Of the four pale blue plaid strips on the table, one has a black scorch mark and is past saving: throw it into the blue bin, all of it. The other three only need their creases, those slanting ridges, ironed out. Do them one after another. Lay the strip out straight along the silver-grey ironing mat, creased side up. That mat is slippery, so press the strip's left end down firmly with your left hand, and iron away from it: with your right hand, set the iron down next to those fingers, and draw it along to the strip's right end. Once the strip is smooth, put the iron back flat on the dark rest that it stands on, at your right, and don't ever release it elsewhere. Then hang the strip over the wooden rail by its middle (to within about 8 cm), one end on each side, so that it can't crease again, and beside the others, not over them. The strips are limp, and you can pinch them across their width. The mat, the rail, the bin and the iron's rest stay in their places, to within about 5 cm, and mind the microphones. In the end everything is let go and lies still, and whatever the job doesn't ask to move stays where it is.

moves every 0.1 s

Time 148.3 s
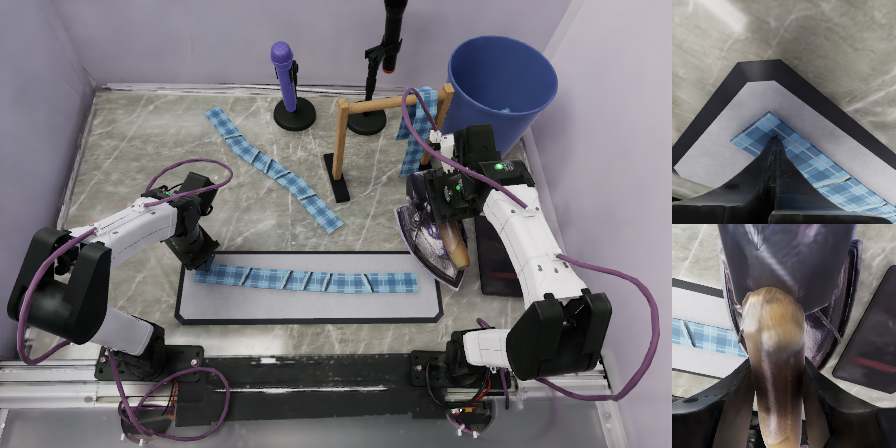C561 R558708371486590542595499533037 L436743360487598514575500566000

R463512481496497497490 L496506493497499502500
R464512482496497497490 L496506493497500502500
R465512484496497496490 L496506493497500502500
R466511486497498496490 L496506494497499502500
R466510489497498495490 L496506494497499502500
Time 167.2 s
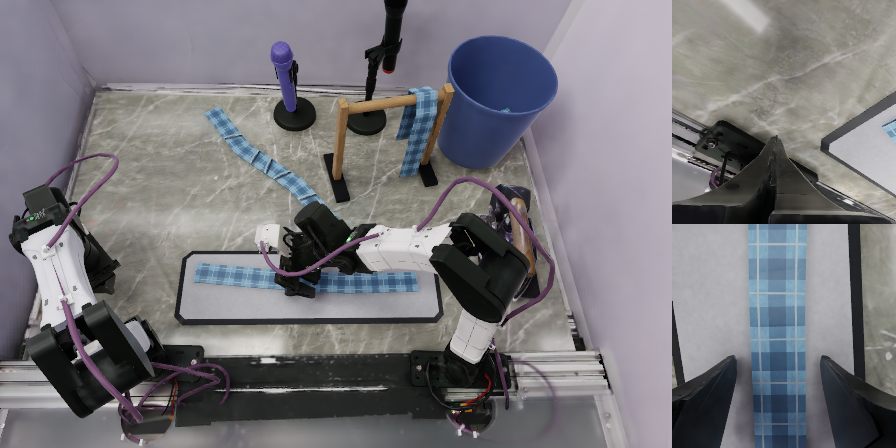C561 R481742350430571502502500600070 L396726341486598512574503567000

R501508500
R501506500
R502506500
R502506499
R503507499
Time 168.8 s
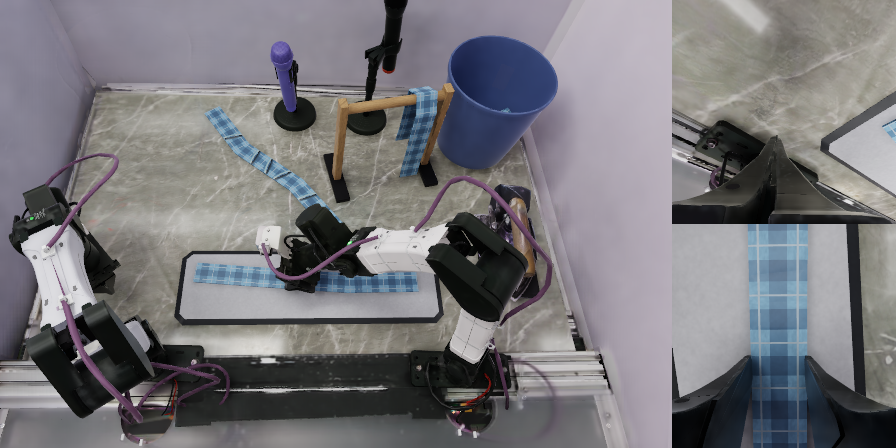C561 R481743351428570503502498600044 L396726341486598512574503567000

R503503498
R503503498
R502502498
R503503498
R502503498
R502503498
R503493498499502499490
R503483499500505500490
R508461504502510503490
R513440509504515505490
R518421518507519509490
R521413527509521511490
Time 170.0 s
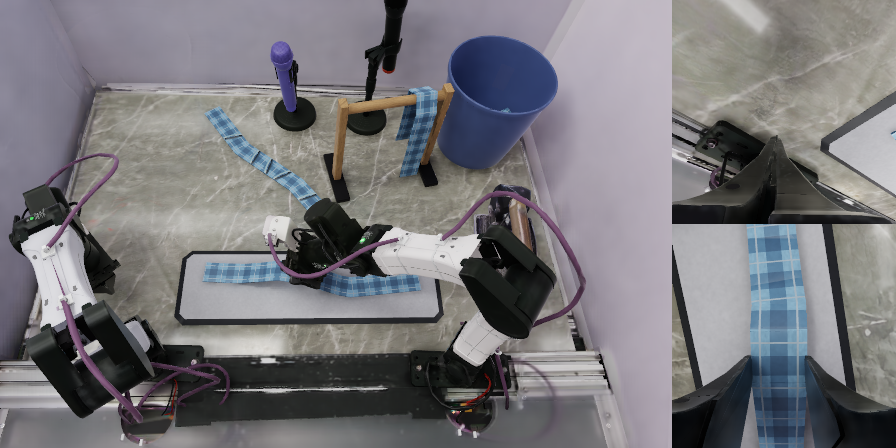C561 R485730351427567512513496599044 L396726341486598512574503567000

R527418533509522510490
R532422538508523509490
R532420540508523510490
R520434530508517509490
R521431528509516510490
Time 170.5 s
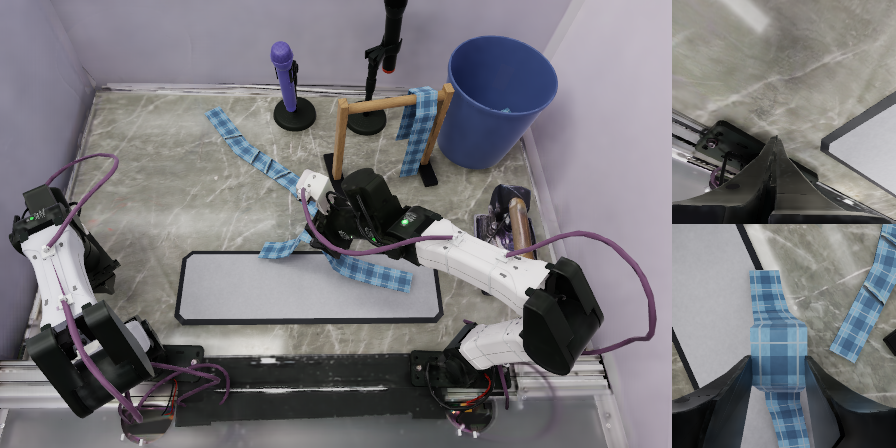C561 R497710362428560534536491593044 L396726341486598512574503567000

R523429528509516510490
R530419534509520511490
R523427529510516510490
R523424527511516511490
R526427525510516510490
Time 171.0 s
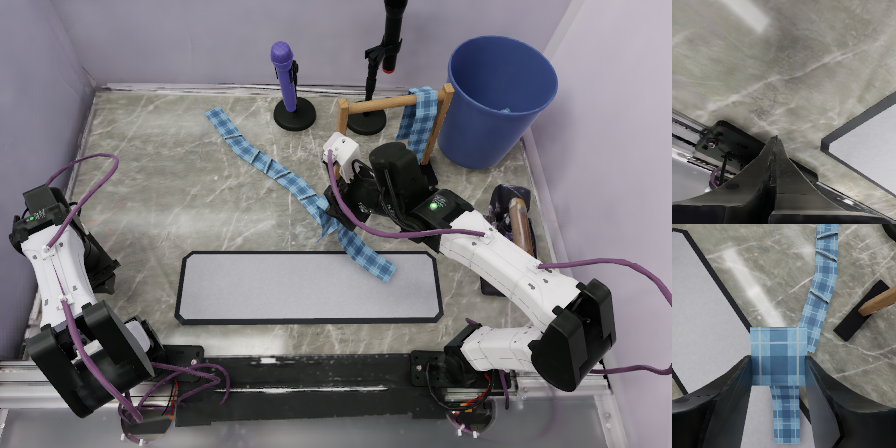C561 R505693371431553550552489584044 L396726341486598512574503567000

R533419531510520511490
R527428526510516510490
R527424524511516510490
R529424522511517510490
R525435518510514509490
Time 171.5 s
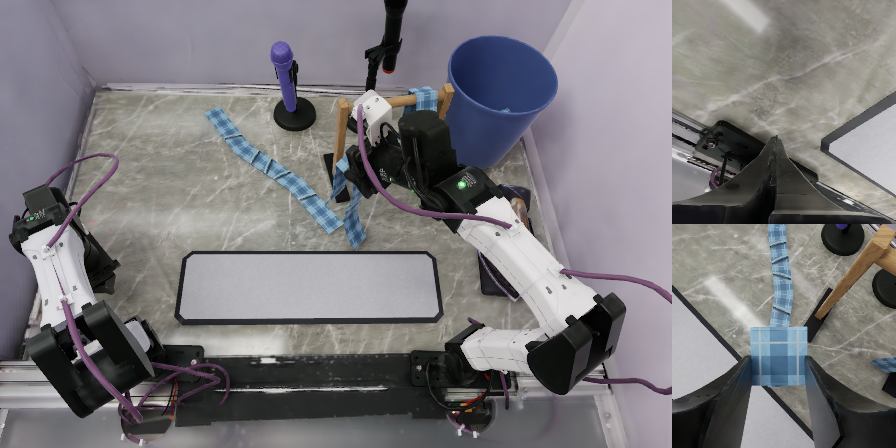C561 R514674381439545565568488573044 L396726341486598512574503567000

R529429523511517510490
R531431524510517509490
R536420529511520510490
R529431523510516509490
R529433520510517509490
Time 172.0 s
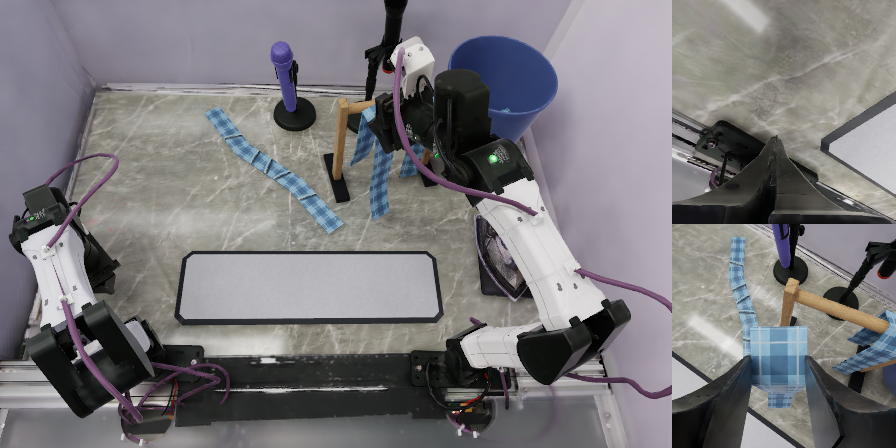C561 R524655391449534579581489558044 L396726341486598512574503567000

R531435520509517509490
R537424526510520510490
R532435519510517508490
R533434517510517508490
R529441518509518508490
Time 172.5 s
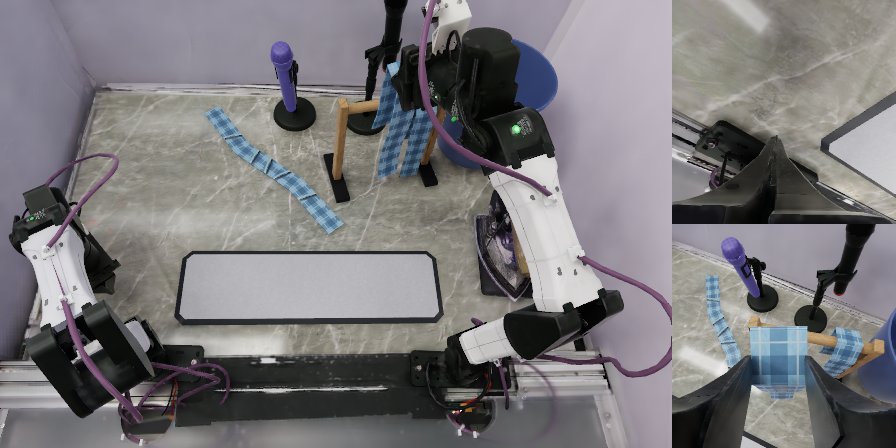C561 R533637400461526588590491542044 L396726341486598512574503567000

R530436527510521510490
R525445534513518510490
R519456535514513509490
R512465537516508507490
R505461539521505508490
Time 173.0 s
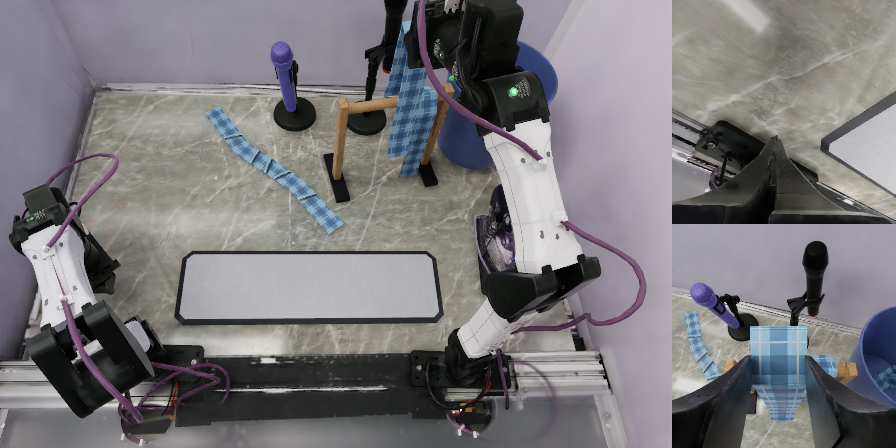C561 R538631415473521594596495528044 L396726341486598512574503567000

R499456540525504508490
R497454540527503509490
R496467538523502507490
R497481537518502506490
R500497525508502503490
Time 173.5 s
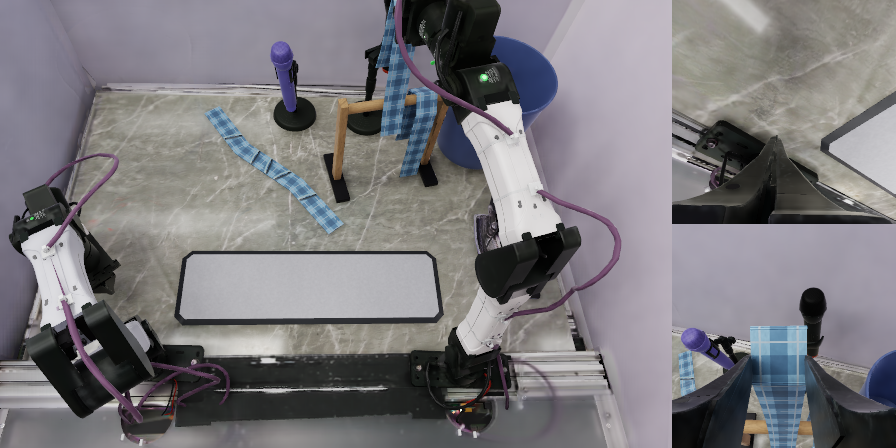C561 R535632431474507596596495526044 L396726341486598512574503567000

R502506515501502501490
R505511505496502500490
R506517500492502499490
R506526498488502498490
R506534499485502497490
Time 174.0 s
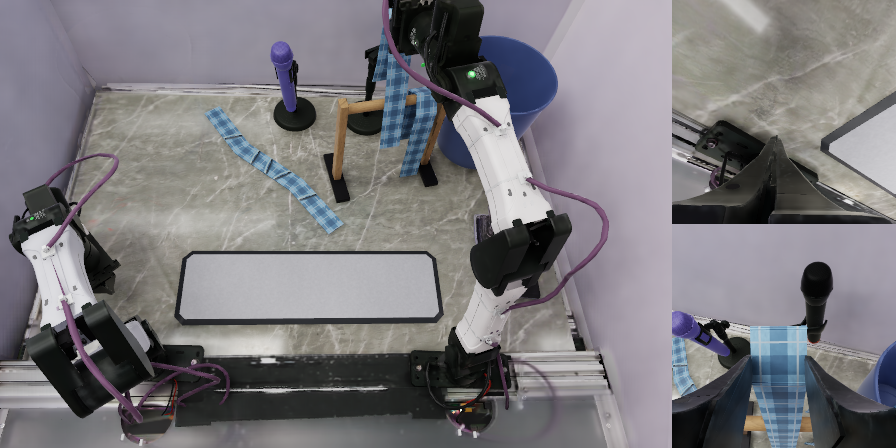C561 R534643435475519595596495527044 L396726341486598512574503567000

R505538500484502497490
R506537500484502497490
R506533499485502498490
R506526498487502498490
R506509498493502500490
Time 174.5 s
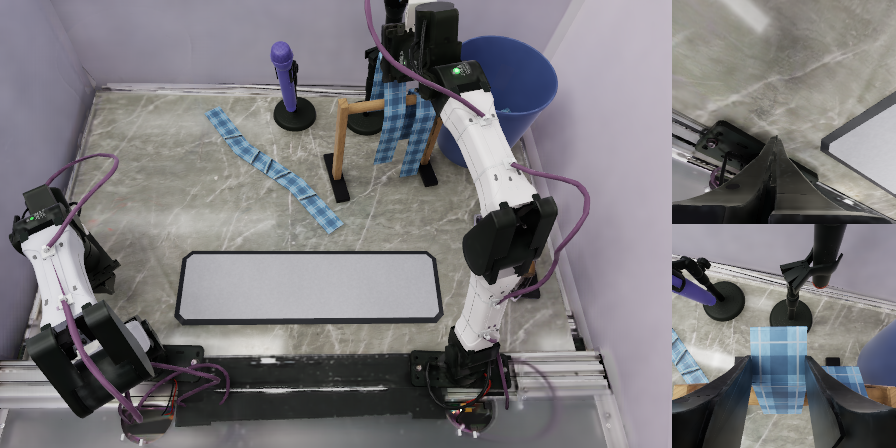C561 R534667435478545586596496527044 L396726341486598512574503567000

R505500499496502500490
R505493500498502501490
R505492502499502501490
R504493502499502501490
R505489502
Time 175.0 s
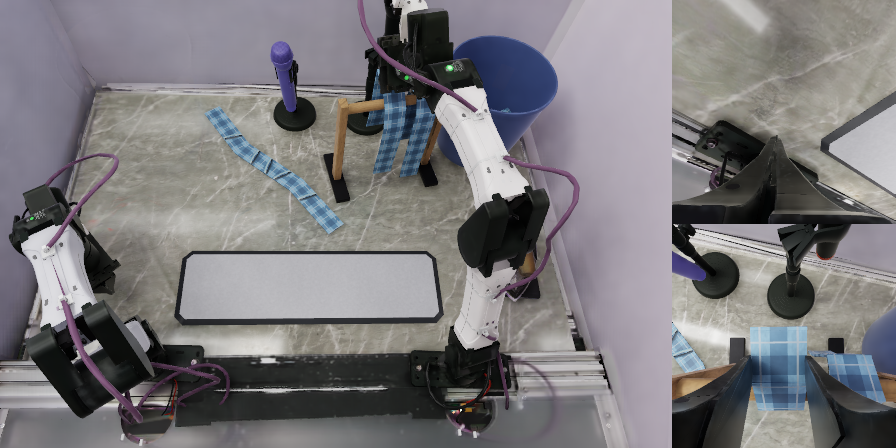C561 R535675434479556580596496527044 L396726341486598512574503567000

R504486502501501502490
R504482503503501502490
R504482503503501502490
R504484503503502502490
R503485503502502502490
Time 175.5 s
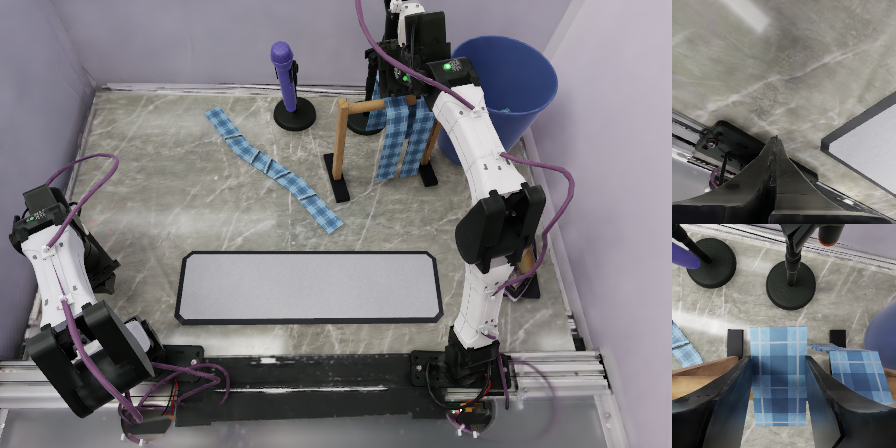C561 R535679434480560578596496528044 L396726341486598512574503567000

R503485504502502502490
R503483504503501502490
R503481503504501502490
R503479503505501502490
R503478503505501502490
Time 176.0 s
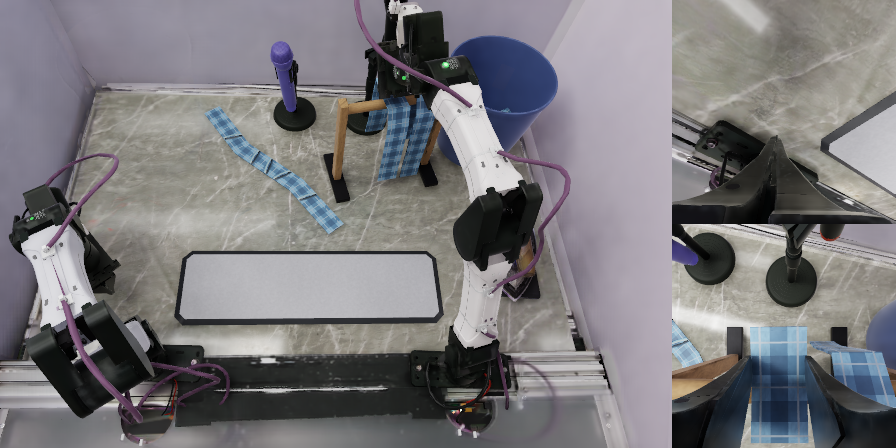C561 R535680434480561576596497528044 L396726341486598512574503567000

R503478503505501502490
R504478503505502502490
R503480502505501502490
R502485502504501502490
R501491501503501501490
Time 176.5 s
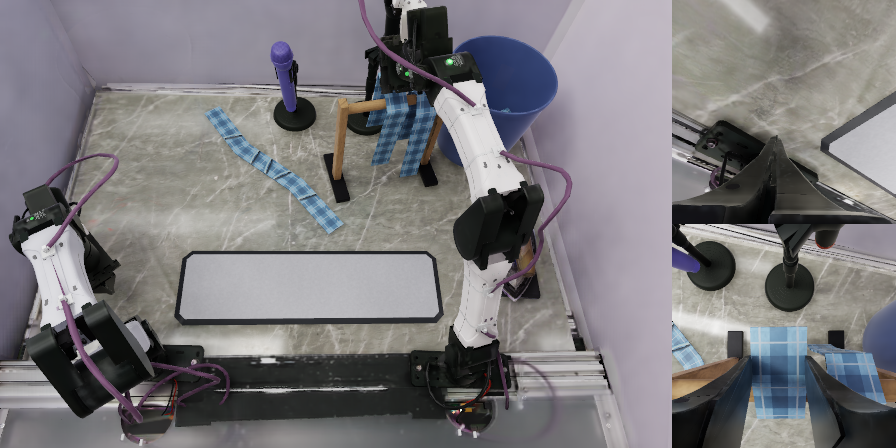C561 R536677435480560578596497527044 L396726341486598512574503567000

R500491500
R500492500
R500492500
R499492500
R499493500
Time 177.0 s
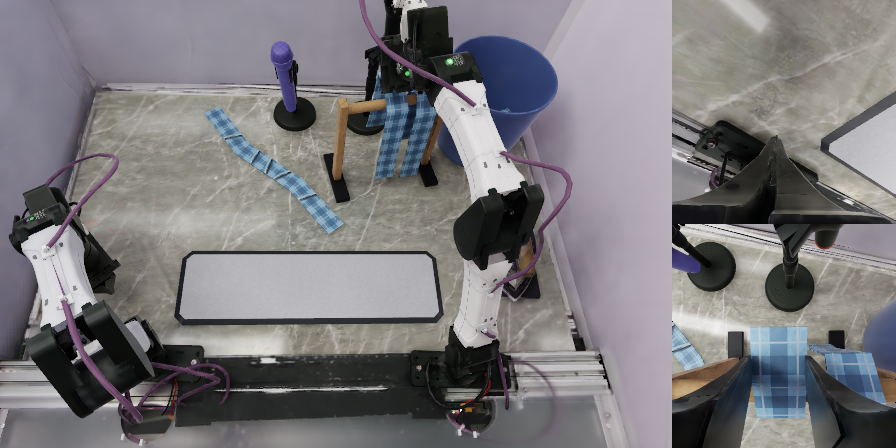C561 R536677435480560578596497526044 L396726341486598512574503567000

R499493500
R499493500
R500494499
R500495499
R500495499
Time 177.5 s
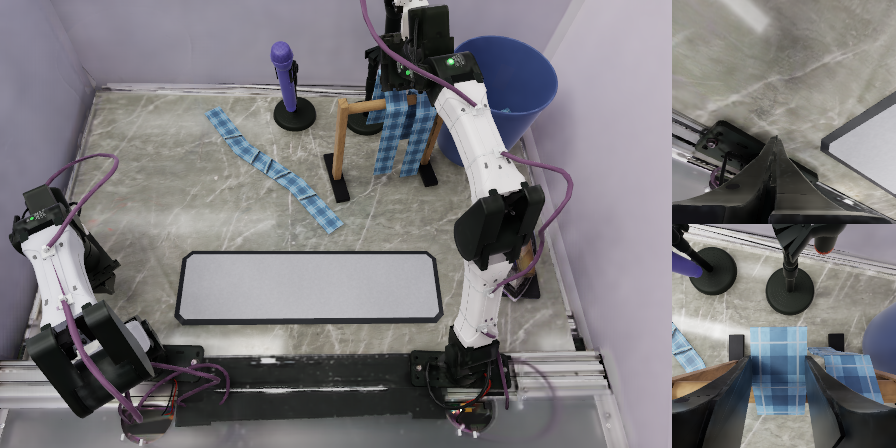C561 R536675435480558579596497526044 L396726341486598512574503567000

R500498499
hold
R500503500
R500502500
R500502500
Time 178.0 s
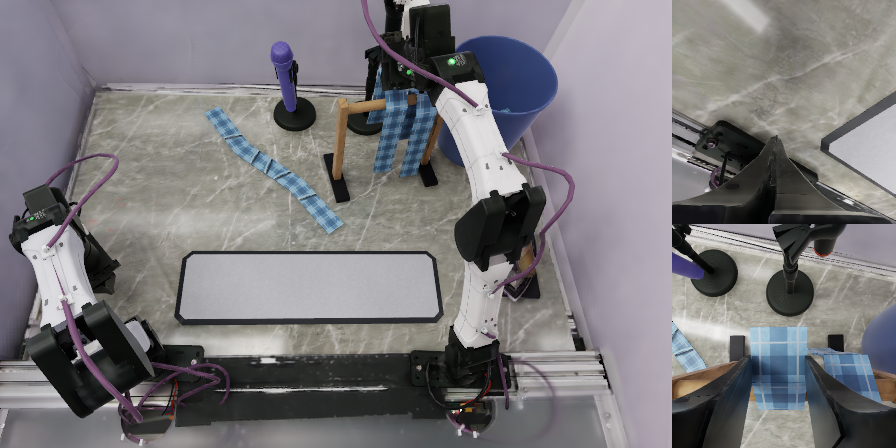C561 R536674435480557579596497526044 L396726341486598512574503567000

R501502500
R501503500
R500502500
R500502500
R500502500
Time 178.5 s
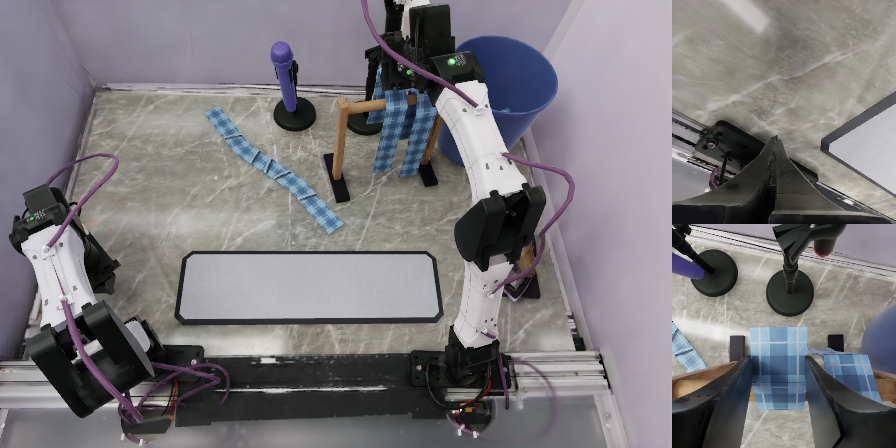C561 R536674435480557579596497526044 L396726341486598512574503567000

R501502500
R500502500
R500502500499500500523
R500502500499500500523
R500502500499500500520
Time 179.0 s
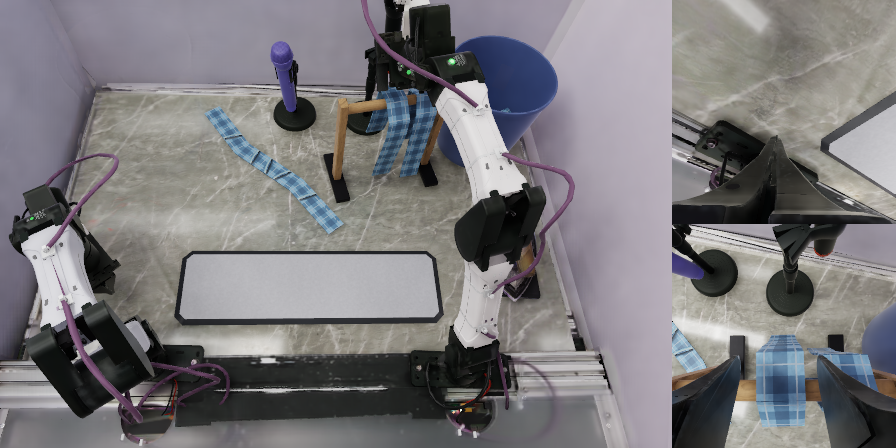C561 R536674435480557579596498526065 L396726341486598512574503567000

R500502500
R499502499
R500502500
R500502499
R501496495
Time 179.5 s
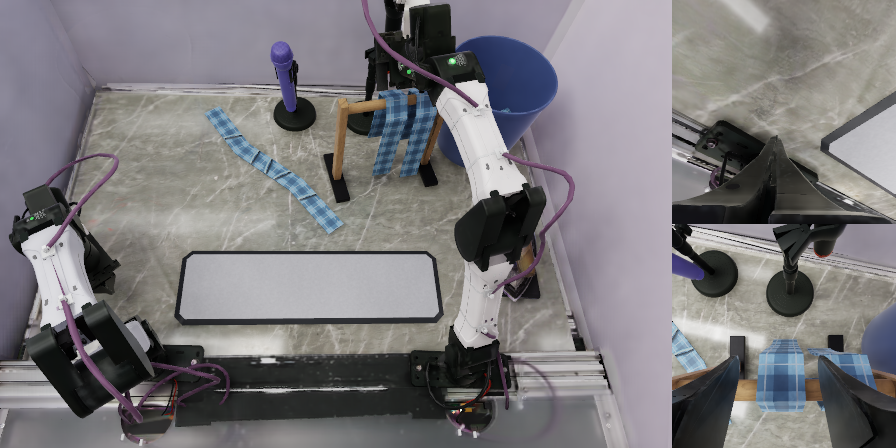C561 R536674435480557580596498526066 L396726341486598512574503567000

R502490490499498499500
R503480479498497499500
R504473469498495499500
R501480459498494499500
R497488450498493499500
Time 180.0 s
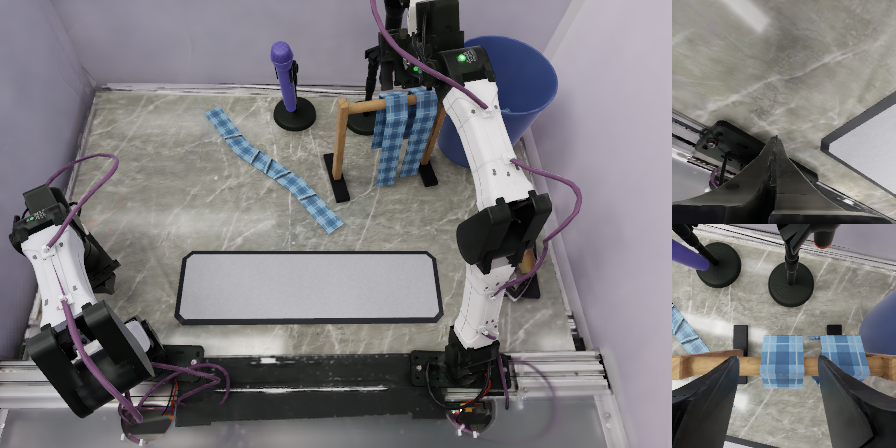C561 R537668428479559578596498527066 L396726341486598512574503567000

R494499447498492498500
R490511449497492498500
R485520455497491498500
R484525460498491498500
R484526464499492498500
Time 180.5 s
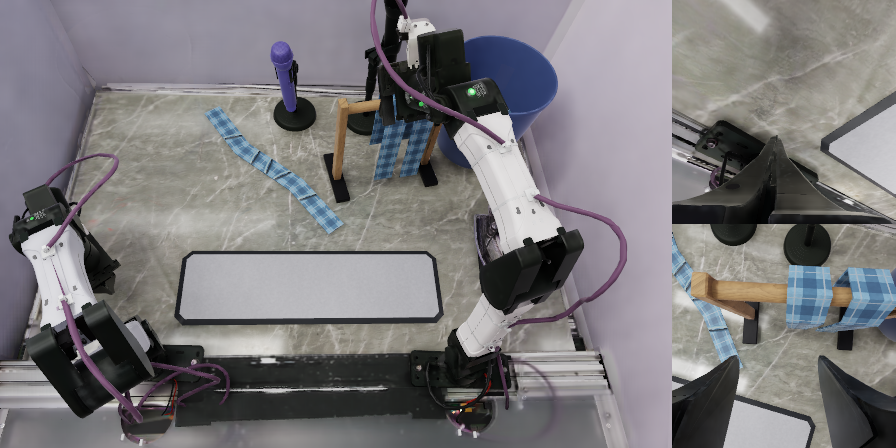C561 R534671408474563574594498534066 L396726341486598512574503567000

R484525466500492498500
R483527471501492499500
R482531475501493499500
R482538482500493499500
R480541487500494499500
